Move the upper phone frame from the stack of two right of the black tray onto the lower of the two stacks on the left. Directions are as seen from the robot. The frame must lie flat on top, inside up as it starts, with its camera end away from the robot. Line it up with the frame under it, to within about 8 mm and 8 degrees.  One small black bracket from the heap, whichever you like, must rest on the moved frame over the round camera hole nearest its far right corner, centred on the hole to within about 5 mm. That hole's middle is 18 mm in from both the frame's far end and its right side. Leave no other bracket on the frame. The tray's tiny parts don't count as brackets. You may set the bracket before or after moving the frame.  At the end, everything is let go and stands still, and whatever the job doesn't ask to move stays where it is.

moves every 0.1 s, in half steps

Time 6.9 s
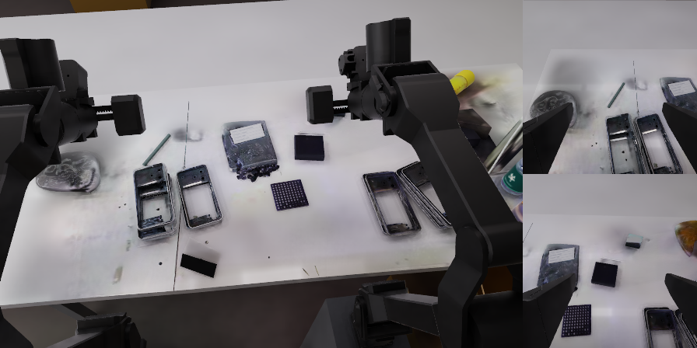C554 R539610375492567574599499512087 L426605360490563577599501512087

R511512495496500499460
R523524489491500498460
R544548478480500497460
R560566469472500497471
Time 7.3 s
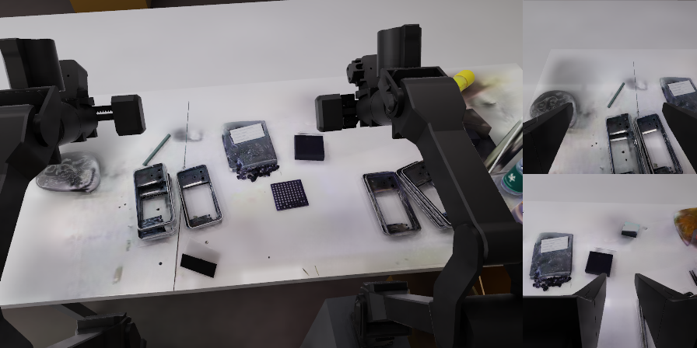C554 R545616372493573567599499512026 L426605360491563577599501512087

R576580461466500495493
R582590459464498496500
R585592455461498496500
R585592455461500496500
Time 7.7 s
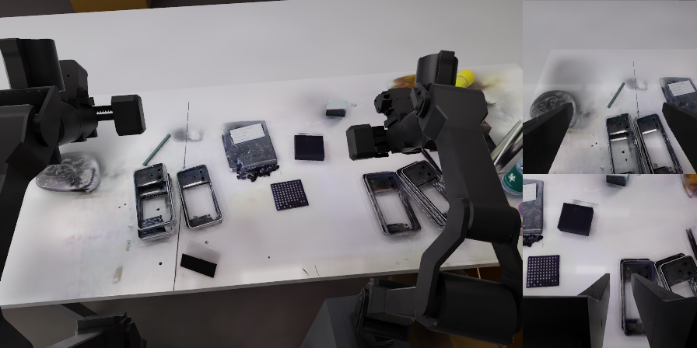C554 R562634363494589546599500513021 L426605360491563577599501512087

R584590457461500496500
R586592457462498494500
R578582461465498494500
R572574463468500496500
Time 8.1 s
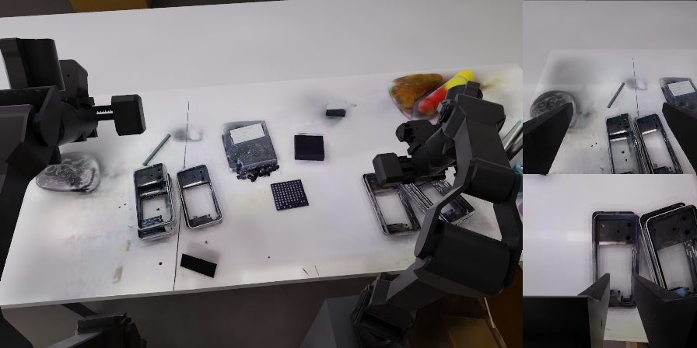C554 R578651355497597522599500514021 L426605360491563577599501512087

R552552476477500498500
R536536482484500498500
R515516493494498498500
R505506496
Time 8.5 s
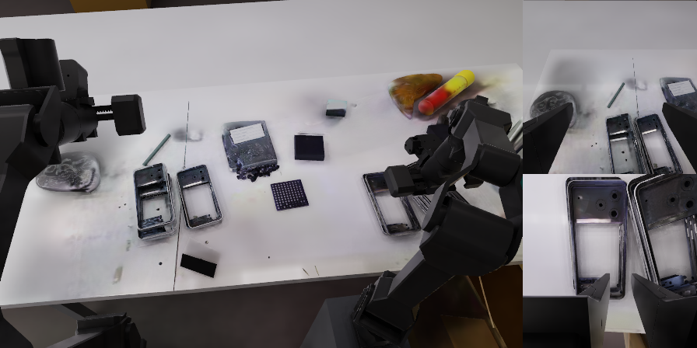C554 R584657352498599512599501514021 L426605360491563577599501512087

hold
hold
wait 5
R504510501
R504518501
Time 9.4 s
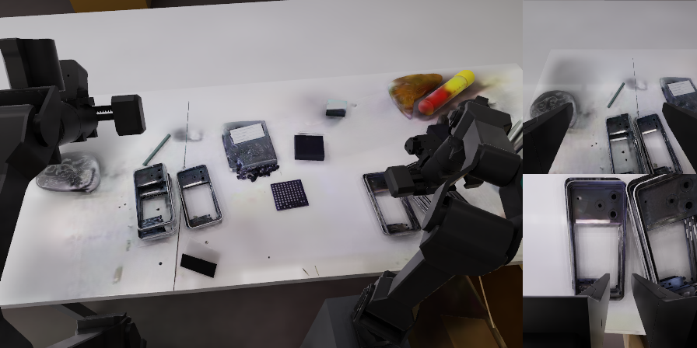C554 R584658352498599513599500514021 L426605360491563577599501512087

R508536499
R513546499500502500500
R510554500
R506552502
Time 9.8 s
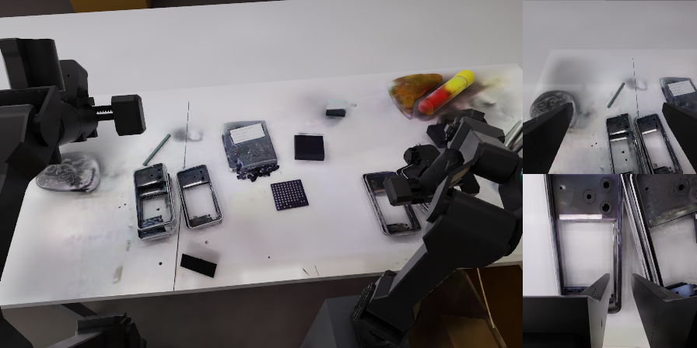C554 R586667352498599513599500513021 L426605360491563577599501512087

R501542498
R501532498
R500520500
R498516499
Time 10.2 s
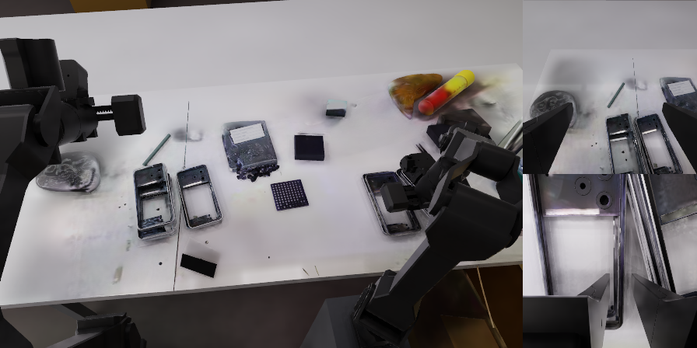C554 R586673352498599513599500513021 L426605360491563577599501512087

R498508499
R498506499
hold
hold
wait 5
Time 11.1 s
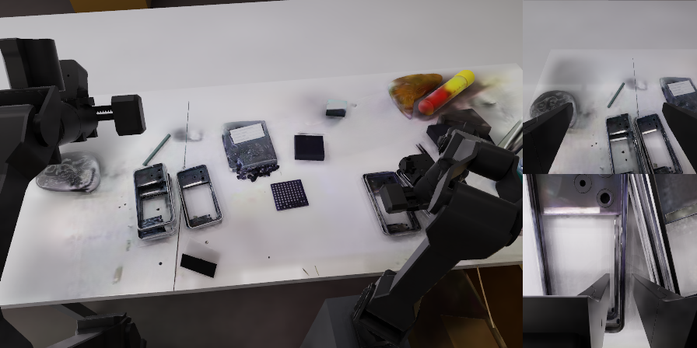C554 R586674352498599513599500514021 L426605360491563577599501512087

R500500500500500500480
R501500498500502500480
R501500498500500500494
hold
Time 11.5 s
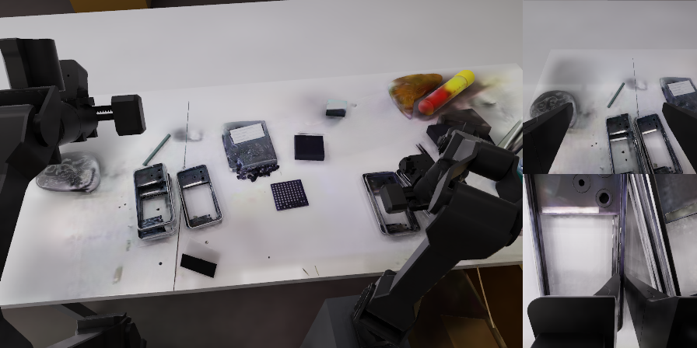C554 R586674352498599513599500513003 L426605360491563577599501512087

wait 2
R493498500
R488498496
R475488497
R468480496
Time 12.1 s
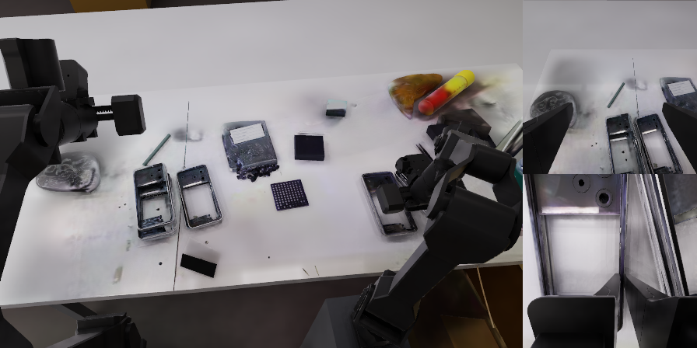C554 R583672351498599513599500514003 L426605360491563577599501512087

R451470496
R440464498
R411468507499496502497
R391474514499494502497
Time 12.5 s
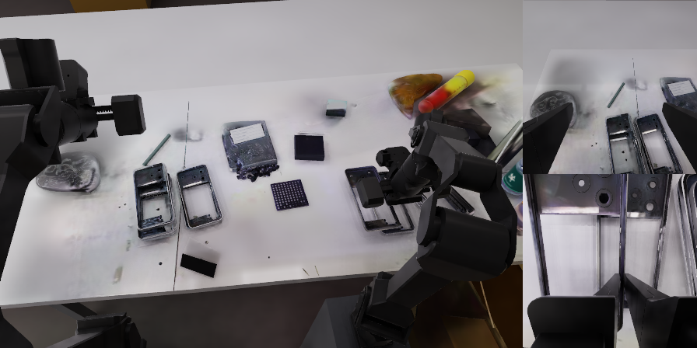C554 R569666352498599512599500516003 L426605360491563577599501512087

R377480519500492500497
R376484521
R376488523502494501497
R373490524500494503497
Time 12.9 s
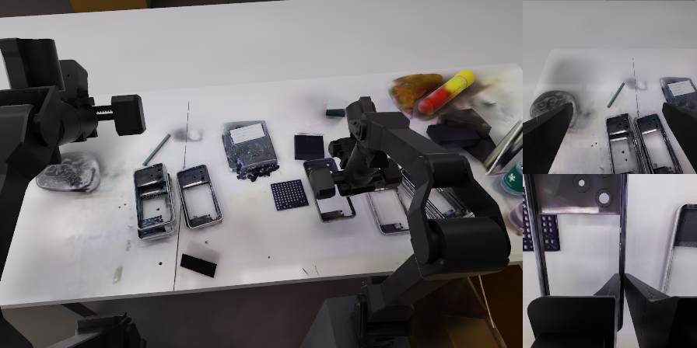C554 R547663355498599512598499519003 L426605360491563577599501512087

R376494523502494501497
R373494524500492500497
R373496524500492500497
R373496524502494501497
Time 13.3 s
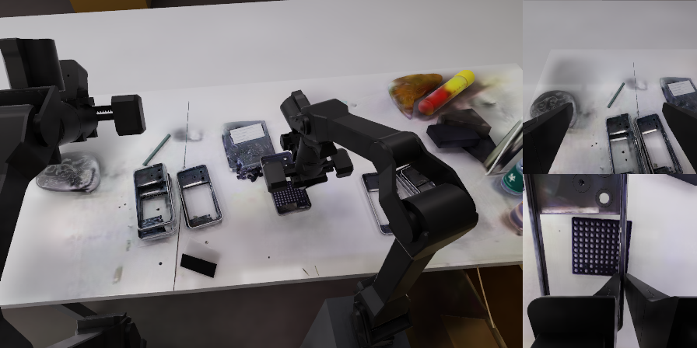C554 R519662360497599512597500525003 L426605360491563577599501512087

R376500523502494501497
R373502524499494502497
R373504524499492502497
R375504522500492500497
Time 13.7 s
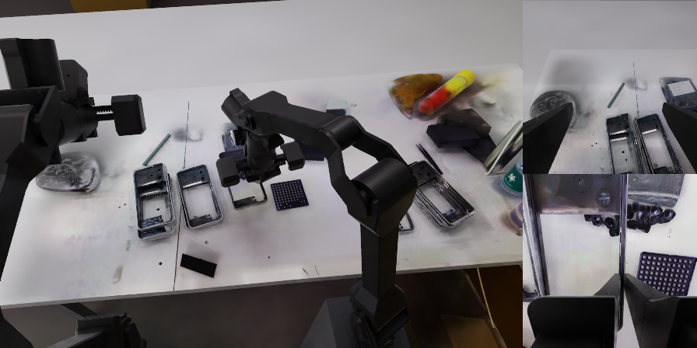C554 R493663365496599512596500530003 L426605360491563577599501512087

R386504520502494501497
R397502519502494501497
R428500514
R450500511
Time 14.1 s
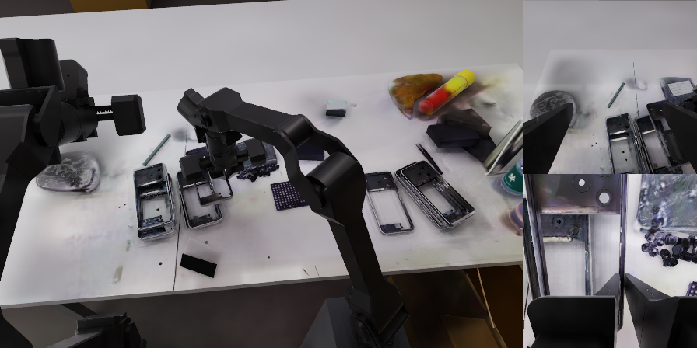C554 R475664368496599513594500533003 L426605360491563577599501512087

R478502506
R493500502
hold
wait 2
R496502492
